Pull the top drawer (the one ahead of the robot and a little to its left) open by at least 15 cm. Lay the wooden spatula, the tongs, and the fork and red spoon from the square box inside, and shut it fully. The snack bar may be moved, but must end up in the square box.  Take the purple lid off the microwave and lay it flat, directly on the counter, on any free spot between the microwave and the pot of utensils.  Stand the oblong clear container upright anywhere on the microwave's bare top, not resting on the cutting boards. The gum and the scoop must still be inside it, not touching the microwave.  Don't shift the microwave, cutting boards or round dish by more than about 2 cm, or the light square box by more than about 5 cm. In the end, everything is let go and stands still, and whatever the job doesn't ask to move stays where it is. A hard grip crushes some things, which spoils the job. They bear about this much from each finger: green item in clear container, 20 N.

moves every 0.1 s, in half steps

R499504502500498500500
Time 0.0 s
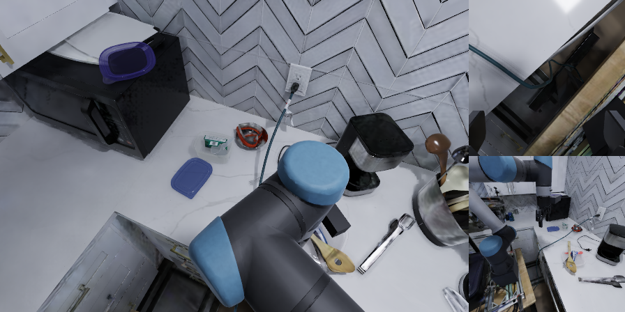C553 R520634289499600498538499408085

R497512511498490499500
R492528525495478495500
R486546539490466493500
R477562550489456491500
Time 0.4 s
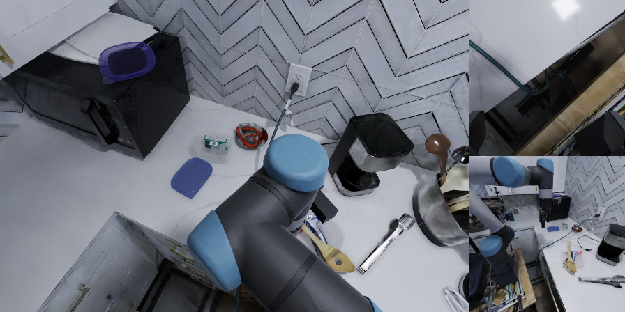C553 R519639295503600495551494414085

R465576560487448489500
R450588566484438486500
R433600571483432484500
R414608572482426480500
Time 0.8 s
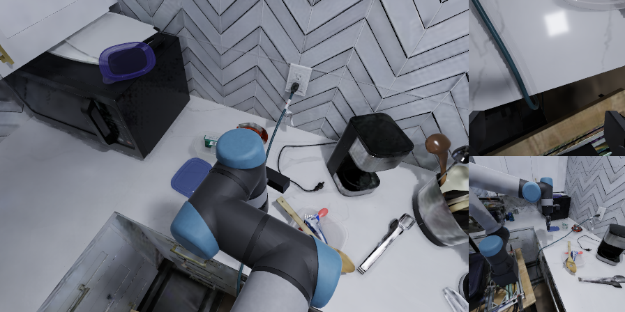C553 R509654307516598490579481441085

R396614566482422480500
R379618557483418476500
R365618544483416476500
R354618528484416473500
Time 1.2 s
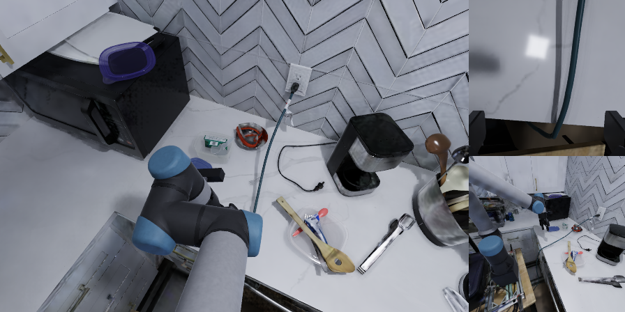C553 R488674318535593494593464489085

R347614510486416473500
R347610489488418472500
R351602471490420472500
R361592458492426471500
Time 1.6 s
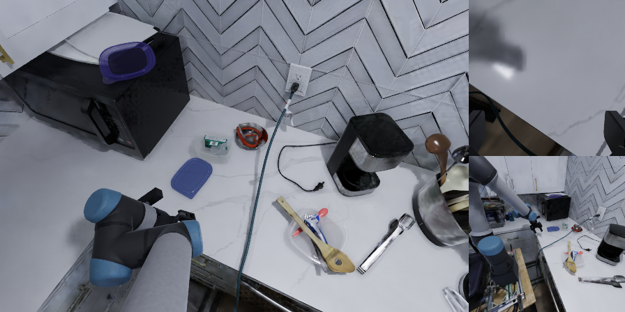C553 R460693317551586511578449537085

R373582446494430471500
R390572439494436472500
R407562437495442476500
R425550440497452480500
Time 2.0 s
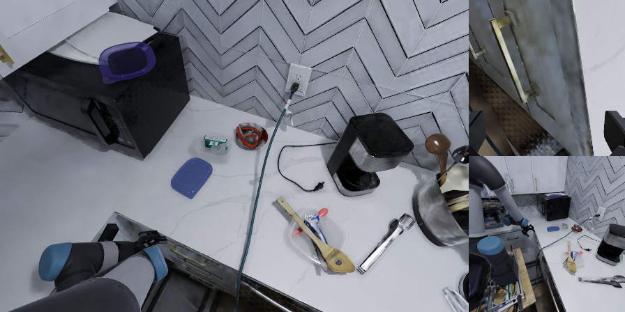C553 R440705308556577530549440564085

R443538445500462484500
R461528457500472485500
R479518470500482492500
R492510486499492496500
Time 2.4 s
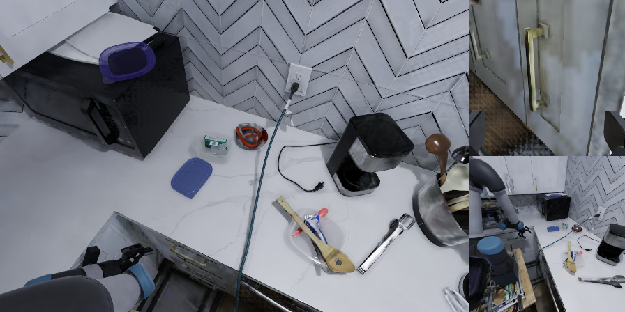C553 R433709301555573540533437570085

R500504492
R502504493
R503504495
R503502495
R503502495
R501502496
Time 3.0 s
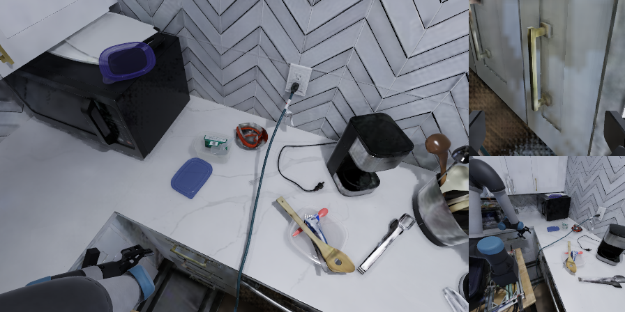C553 R433710301555573540533437570085

hold
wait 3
R507510502499500498481
R512520507501500498481
R517528508501500498482
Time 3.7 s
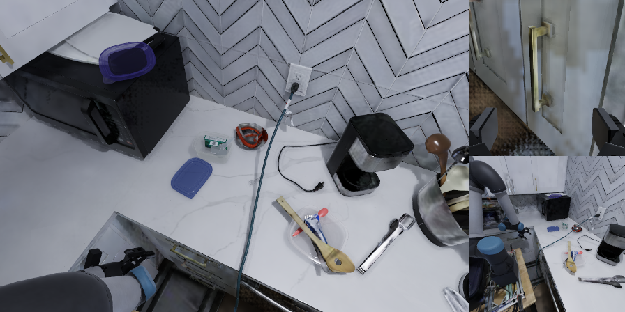C553 R434712301556572540532436570067

R519528509
R519528509502500499500
R519528509
R519528509504500499500
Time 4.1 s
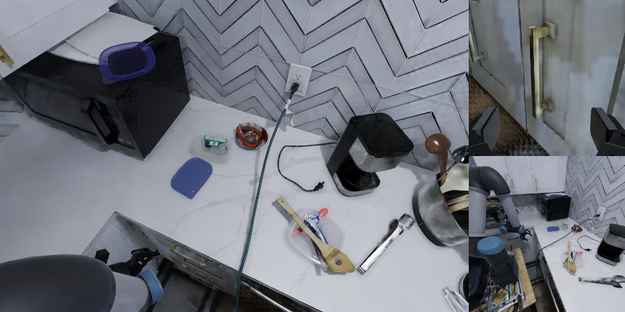C553 R437717303556572541531435570066

R516520506
R514520506504502499480
R515522508502502499480
R519528509501502498481
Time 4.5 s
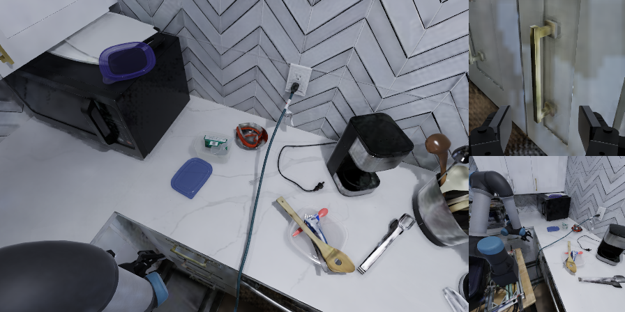C553 R439721304557571542531434568047

R520528511501500498500
R519528509
R520528511504500499500
R519526509
